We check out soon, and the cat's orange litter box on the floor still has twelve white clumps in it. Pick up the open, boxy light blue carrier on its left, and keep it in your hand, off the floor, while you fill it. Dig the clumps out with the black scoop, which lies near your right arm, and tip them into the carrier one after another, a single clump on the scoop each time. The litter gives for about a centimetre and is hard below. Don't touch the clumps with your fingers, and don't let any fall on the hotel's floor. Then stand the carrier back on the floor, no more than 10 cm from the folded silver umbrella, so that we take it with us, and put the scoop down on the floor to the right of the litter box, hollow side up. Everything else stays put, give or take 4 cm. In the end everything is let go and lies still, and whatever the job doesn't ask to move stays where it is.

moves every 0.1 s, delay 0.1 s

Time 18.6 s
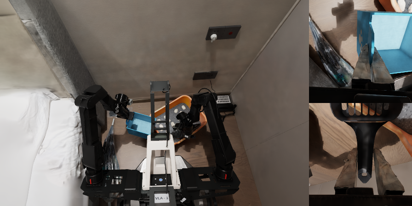C563 R558812343518598490548500588023 L456780366524596512594480472003

R502509500
R502508500
R502505500
R502502500
R502501500
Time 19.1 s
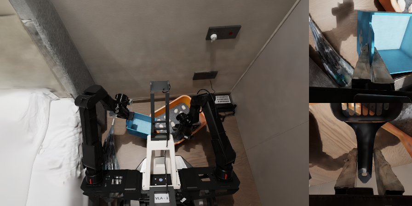C563 R558815342518598490548500588023 L456780366524596512594480472003

R502500501
R502500500
R502500500
hold
hold
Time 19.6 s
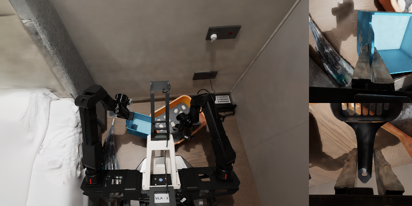C563 R559816343518598490548500588023 L456780366524596512594480472003

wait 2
R496503502497500496490
R492507503495500491490
R488510505495500490490
R486510502494499491490
R485514504499499500490
R483518506505499510490
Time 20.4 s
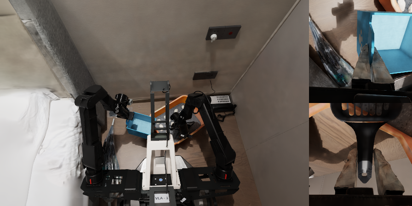C563 R554820346528595485548500588023 L456780366524596512594480472003

R484515506506499510490
R484512507504500507490
R479508511503500505490
R476506513502500503490
R487499505505501508490
